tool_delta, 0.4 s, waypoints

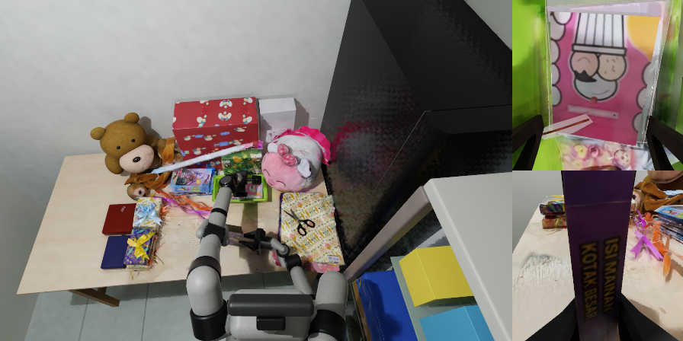R -95 1229 452, -98 5 18, 18 0 98, 27. L -91 1252 725, 22 96 18, -1 18 -98, 83. Camera 1296, -2 83 55, 100 3 0

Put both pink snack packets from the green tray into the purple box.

R500500500500500500498 L495508507498499499499
